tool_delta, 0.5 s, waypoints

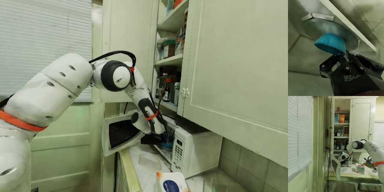R 167 414 850, 60 58 55, -78 30 54, 20. Camera 503, 1 13 99, 100 -7 0

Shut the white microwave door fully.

R512506423500500500499
